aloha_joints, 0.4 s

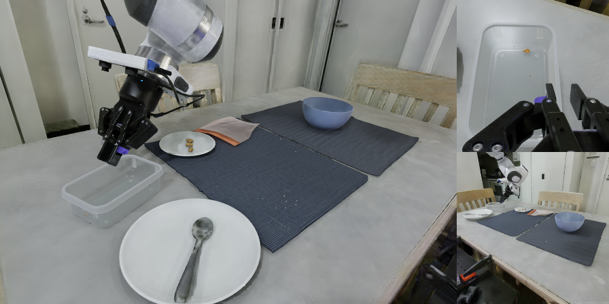R joints 10 65 12 -62 36 118 64, 675 373 62, -23 64 -73, 94 35 2, 23. Camera 194 504 324, 66 -59 -47, -65 -76 5
[0.180, 1.141, 0.205, -1.074, 0.631, 2.053, 1.114, 0.26]

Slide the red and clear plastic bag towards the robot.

[0.162, 1.131, 0.204, -1.057, 0.650, 1.993, 1.121, 0.34]
